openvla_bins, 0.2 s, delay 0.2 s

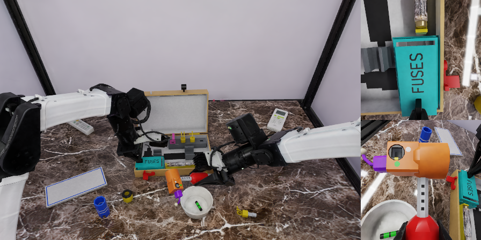R 46 162 675, -84 46 29, -25 -80 54, 30. L -139 124 789, 18 74 64, 5 65 -76, 6. Camera 663, -1 -76 -65

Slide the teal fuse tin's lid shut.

128 128 128 128 128 128 47 130 128 128 128 128 128 0
